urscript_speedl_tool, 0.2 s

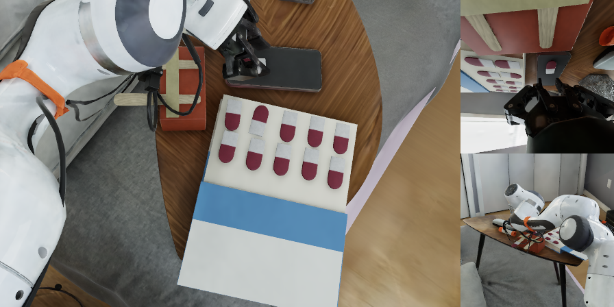R 67 607 325, 57 82 -2, 3 0 100, 40. Camera 629, 3 96 27, 100 -3 0

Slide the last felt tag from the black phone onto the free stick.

speedl(in_tool([0.002, 0.000, 0.003, 0.00, 0.00, 0.00]), a=5)
rq_move(139)
